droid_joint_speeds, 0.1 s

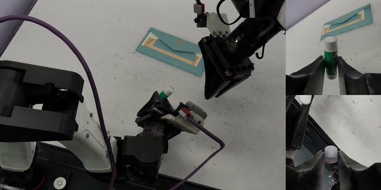R joints 32 105 101 -82 -27 -8, 237 -72 180, -17 43 -89, 63 -65 -43, 19. L joints -79 106 29 75 -75 30, 227 35 114, 100 -7 0, -6 -85 -52, 19. Camera -120 -10 702, 50 13 -86, 26 -97 0

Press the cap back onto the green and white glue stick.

[0.08, 0.16, 0.12, 0.14, -0.07, 0.13, 1.00, 0.00, 0.00, 0.00, 0.00, 0.00, 0.00, 1.00]
